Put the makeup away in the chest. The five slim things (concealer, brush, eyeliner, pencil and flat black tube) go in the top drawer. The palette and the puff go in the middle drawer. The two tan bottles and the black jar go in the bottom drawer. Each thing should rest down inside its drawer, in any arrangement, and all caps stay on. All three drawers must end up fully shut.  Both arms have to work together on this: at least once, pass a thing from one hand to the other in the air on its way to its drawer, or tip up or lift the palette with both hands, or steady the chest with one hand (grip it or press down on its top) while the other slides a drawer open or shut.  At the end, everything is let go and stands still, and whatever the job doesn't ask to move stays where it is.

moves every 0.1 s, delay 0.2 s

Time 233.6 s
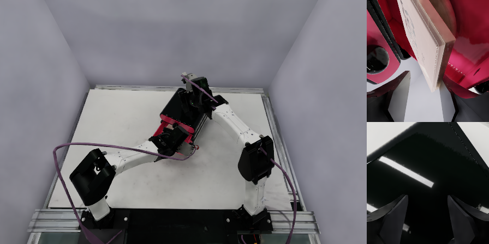C557 R510691402461562568587500549053 L484711371504570571467568435041

R501510496496500499500 L498513483483500503500
R501510496496500499500 L498509482487500502500
R501510496496500499500 L498506484491500501500
R501510496496500499500 L499500484493499500500
R501510496496500499500 L497494484494499499500
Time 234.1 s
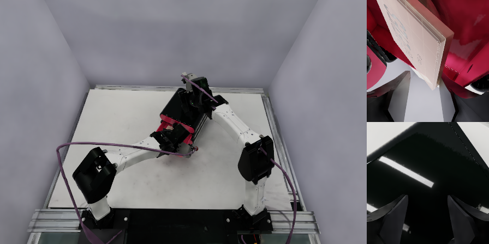C557 R510691402461562568587500549053 L482713367500579561465557426041

R501510496496500499500 L497483482497499498500
R501510496496500499500 L498475482499500497500
R501510496496500499500 L501472485501500496500
R501510496496500499500 L501474488502500496500
R501510496496500499500 L501479491502499497500
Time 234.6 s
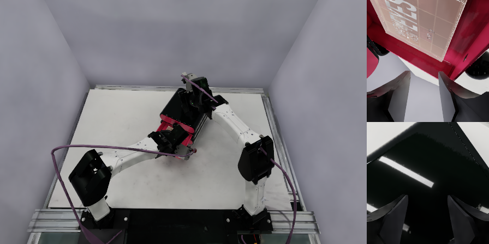C557 R510691402461562568587500549053 L480710362499581558465554424041

R501510496496500499500 L501482493502499497500
R501510496496500499500 L502483495502499497500
R501510496496500499500 L502482496502499497500
R501510496496500499500 L502482497503499497500
R501509496496500499500 L503481497503499497500
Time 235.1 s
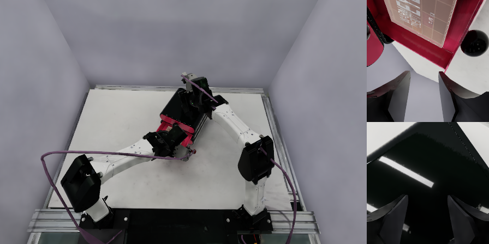C557 R510691402461562568587500549053 L479704359500581559465555424041

R501510496496500499500 L504480497503499496500
R501510496496500499500 L504482498503499496500
R501510496496500499500 L505485500503499496500
R501510496496500499500 L506487501503499497500
R501510496496500499500 L506488501502499497500
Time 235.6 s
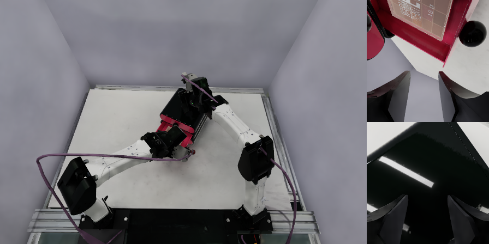C557 R510691402461562568587500549053 L478702358500580560465556425041

R501510496496500499500 L506488501502499497500
R501510496496500499500 L506489501502499496500
R501510496496500499500 L506489502502499496500
R501510496496500499500 L505491502502499497500
R501510496496500499500 L503493502
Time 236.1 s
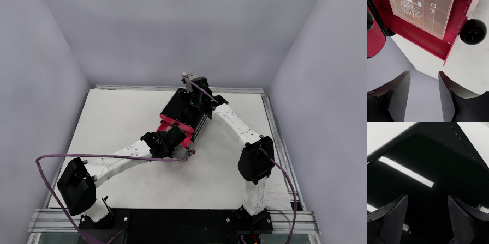C557 R510691402461562568587500549053 L478701358501580560466557425041

R501510496496500499500 L501496501
R501510496496500499500
R501510496496500499500
R501510496496500499500
R501510496496500499500
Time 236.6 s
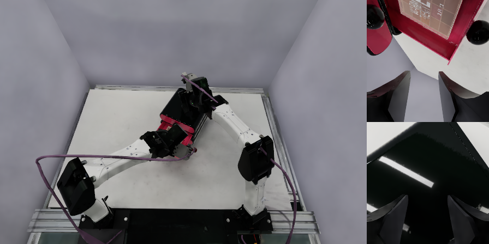C557 R510691402461562568587500549053 L479699358502579561468558426041

R501510496496500499500 L497503493500496494500
R501510496496500499500 L494506486499492487500
R501510496496500499500 L491512479499488481500
R501510496496500499500 L490521475498487478500
R501510496496500499500 L494528475497486476500
R501510496496500499500 L498531476496486475500
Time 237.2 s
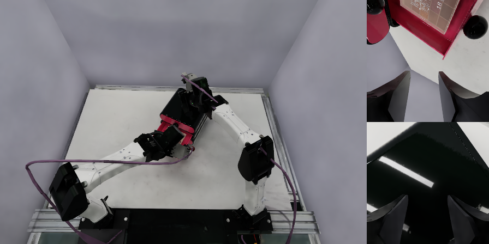C557 R510691402461562568587500549053 L476697355505577563480563425041

R501510496496500499500 L500532477496486474500
R501510496496500499500 L501531478497486474500
R501510496496500499500 L501530478497486473500
R501510496496500499500 L502529479497486473500
R501510496496500499500 L502529479497486472500
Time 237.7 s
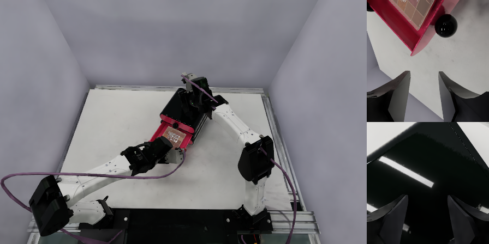C557 R510691402461562568587500549053 L471706345514576564513563423041

R501510496496500499500 L502529479497487473500
R501510496496500499500 L503531480497487473505
R501510496496500499500 L504531480497487473506
R501510496496500499500 L508532485497486473506
R501510496496500499500 L511533488498486473500
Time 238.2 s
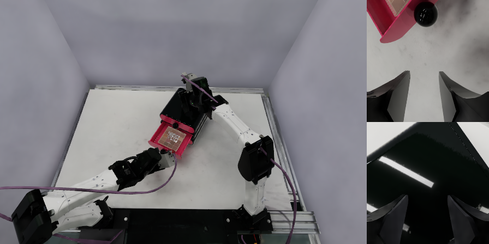C557 R510691402461562568587500549053 L468713337522571567541555427044

R501510496496500499500 L519526500498486472500
R501510496496500499500 L524519510498486472500
R501510496496500499500 L528506519499486471500
R501510496496500499500 L529500523499486472500
R501510496496500499500 L525497524498486472500
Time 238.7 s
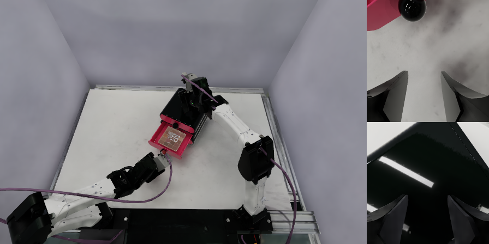C557 R510691402461562568587500549053 L471720335529565570566539436047

R501510496496500499500 L525494524498486472500
R501510496496500499500 L526492527499487472500
R501510496496500499500 L528490529500487472500
R501510496496500499500 L527490531501491478500
R501510496496500499500 L526491531502495483500
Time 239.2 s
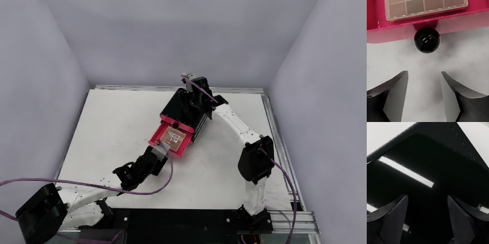C557 R510691402461562568587500549053 L476720343531559575585517451047

R501510496496500499500 L525491533506499487500
R501510496496500499500 L525493534510501488500
R501510496496500499500 L525494536514502488500
R501510496496500499500 L525492537517503488500
R501510496496500499500 L525488539519503488500
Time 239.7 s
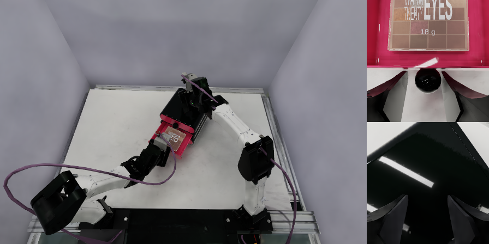C557 R510691402461562568587500549053 L483720352533552579591506458047

R501510496496500499500 L525485540520503488500
R501510496496500499500 L524484540520503489500
R501510496496500499500 L524482540519504489500
R501510496496500499500 L520479532516504491500
R501510496496500499500 L518478529513504492500
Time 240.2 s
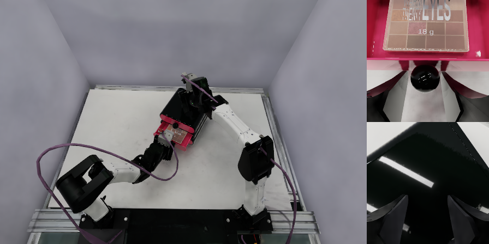C557 R510691402461562568587500549053 L489722364536539585591504459047

R501510496496500499500 L517479526511503493500
R501510496496500499500 L517481527510503494500
R501510496496500499500 L513488521508503496500
R501510496496500499500 L510492517506503497500
R501510496496500499500 L509494514505503498500
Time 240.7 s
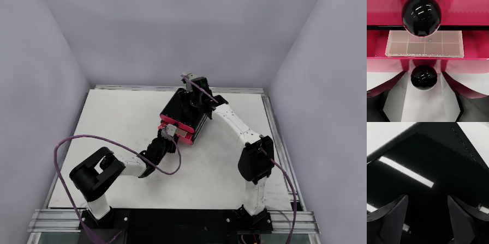C557 R510691402461562568587500549053 L494719372539529588591502459047

R501510496496500499500 L509494515505503498500
R501510496496500499500 L509494514505503498500
R501510496496500499500 L508496513504503499500
R501510496496500499500 L507497513504503499500
R501510496496500499500 L507497512504503499500
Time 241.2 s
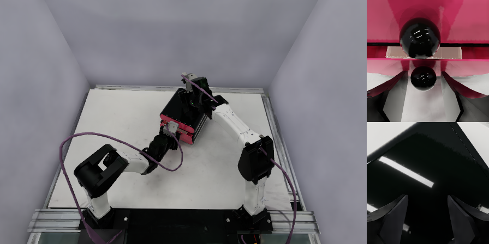C557 R510691402461562568587500549053 L496718376539527588591502459047

R501510496496500499500 L506499510503503499500
R501510496496500499500 L504500508503503500500
R501510496496500499500 L504500506503503500500
R501510496496500499500 L503501505503503500500
R501510496496500499500 L503501505502503500500
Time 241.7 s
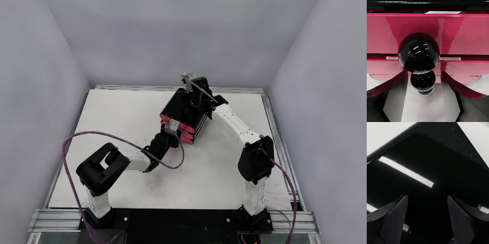C557 R510691402461562568587500549053 L497717378539526588591501459047

R501510496496500499500 L503501505502503500500
R501510496496500499500 L503501504502503500500
R501510496496500499500 L502500502502502500500
R501510496496500499500 L502498501
R501510496496500498500 L501498501
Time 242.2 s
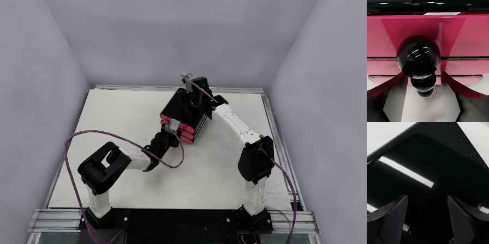C557 R510691402461562568587500549053 L498717379541525588590502457047

R501510496496500498500 L500498501
R501510495496500498500 L500498501
R501510495496500499500 L496493493
R501510495496500499500 L493489485499500500500
R501509495496500499500 L491481483498500500500
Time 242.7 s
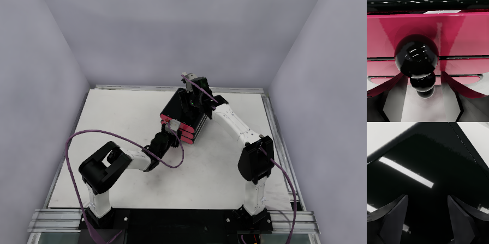C557 R510691402461562568587500550053 L498717379541525588590503457047

R501510495496500499500 L490474482497500501500
R501510495496500499500 L491473484494500503500
R501510495496500499500 L492481486491500505500
R501510495496500499500 L496489492490500506500
R501509495496500499500 L500491498490500505500
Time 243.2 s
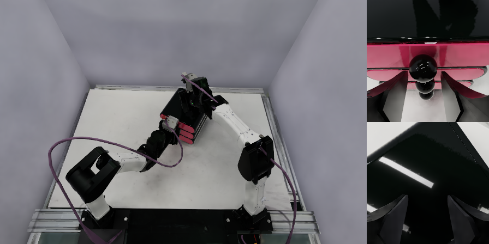C557 R510691402461562568587500550053 L496705377542521588590502457047

R501510495496500499500 L501497500492500505500
R501509495496500499500 L500503500492500504500
R501510495496500499500 L498506499493499503500
R501510495496500499500 L498506500494499503500
R501509495496500499500 L499506501495499502500
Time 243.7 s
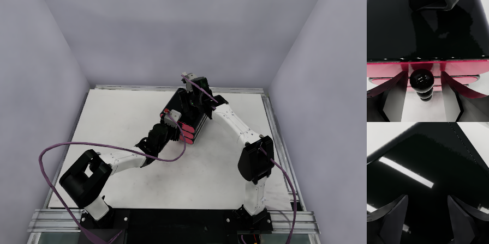C557 R510691402461562568587500550053 L498700379542525587590503456047

R501510495496500498500 L499505502496499501500
R501510495496500498500 L500505502496499501500
R501510494496500498500 L500504502496499501500
R501510494496500498500 L500504501497499501500
R502510494496500498500 L499504500497499500500
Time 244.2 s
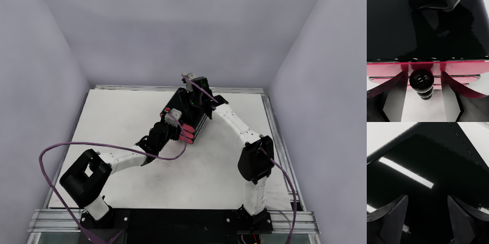C557 R510691403461561569587500550053 L498701380541528587590503456047

R502510494495500498500 L499504500
R502510494495500498500 L499504500
R501510494496500498500 L499504500
R501510493496500498500 L499504499
R501510493496500498500 L499504499
R501510494495500498500 L499504499
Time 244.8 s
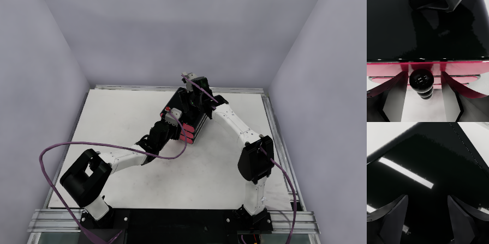C557 R510691403461561569587500550053 L498701380541529587590503456047

R502510494495500498500 L499504498
R502510494495500498500 L498503497
R501510494496500498500 L497503495
R501510493495500498500 L495503493
R501497493496500498500 L493503488
R502486493495500498500 L491503484
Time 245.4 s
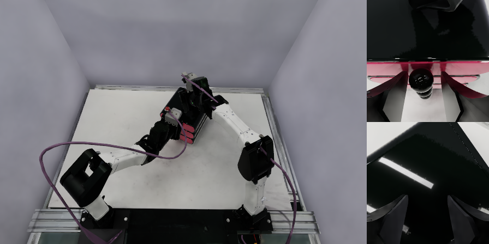C557 R510691403461561569587500550053 L498701380541529586590502457047

R507476489496500498500 L486505473
R513467485497500499500 L480506464
R521465478 L477507458
R529463474 L479504457
R526463478503501501500 L485503468
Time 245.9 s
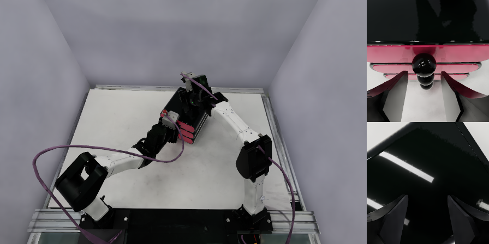C557 R511691401462567564586501550053 L494703374541531586590501456047

R526462478504501502500 L485504472
R521461483507500502500 L485504475
R519460484508500503500 L484507472
R516459488509500503500 L487504477
R513458491510500504500 L490503485
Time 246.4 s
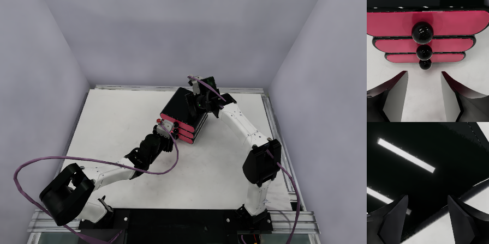C557 R520691394464571560587502549053 L490703365542531586590501456047

R510457493511499504500 L492505490
R510456493512499504500 L493507491
R510456494512499504500 L493507491
R509455495512499504500 L493507491
R508455496513500504500 L494505492
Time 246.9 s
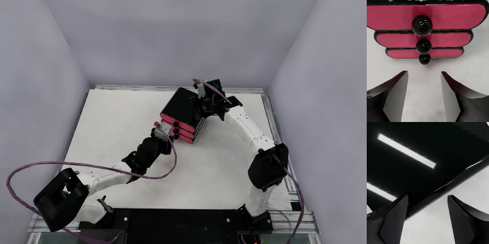C557 R524692390464573558587503549053 L489703362542530586590501456047

R508455496513500504500 L497501496
R506454497513499504500 L499497499
R503453501513499504500
R501454503513499504500
R500455502513500504500
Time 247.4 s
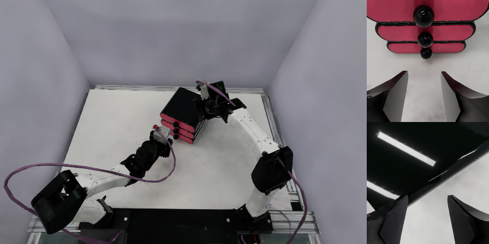C557 R527692387464573558587504549053 L488704360540530586590502457047

R500455503513500504500
R500455503513500504500
R500456503513500504500
R500462504512500503500
R499472505509500502500
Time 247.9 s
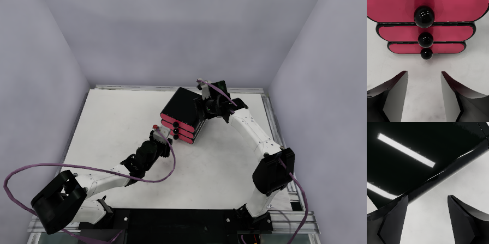C557 R528689387464572560587503549053 L488704360540530587590502457047

R498485506506500501500
R499497505
R500504503
R501506502
R501506501
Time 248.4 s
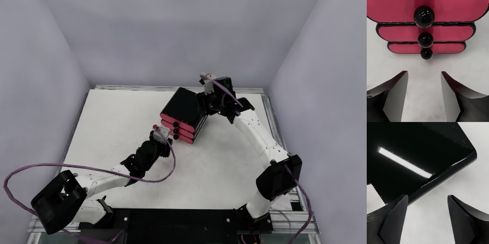C557 R527679388461564566587501550053 L488704360540530587590502457047

R501506501
R500506501
R500506501
R500506501
R500506501
R500506500
R499505500
R500503500
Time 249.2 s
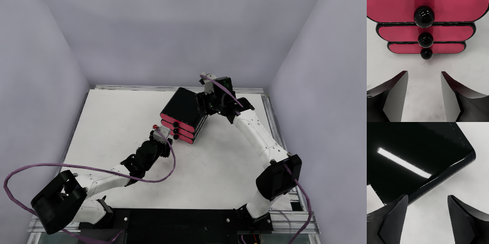C557 R528679388462564566587500550053 L488704360540530587590502457047

R500502499
hold
hold
hold
hold
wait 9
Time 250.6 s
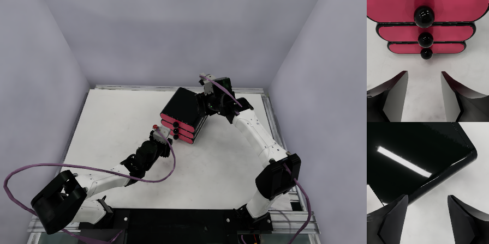C557 R528680388462565566587501550053 L488704360540530587590502457047

done
